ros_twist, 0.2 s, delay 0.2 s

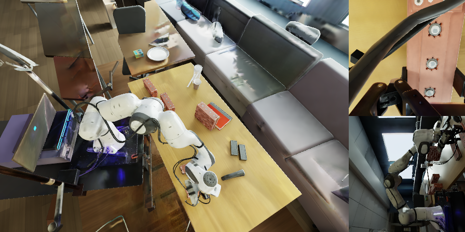R 570 -359 45, 0 -1 -100, -22 98 -1, 61. Camera 379 -481 1173, 6 53 -84, 100 -10 1

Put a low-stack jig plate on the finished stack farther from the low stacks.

twist: {linear: {x: 0.002, y: 0.001, z: 0.000}, angular: {x: 0.00, y: 0.00, z: 0.00}}
gripper: {position: 0.021}
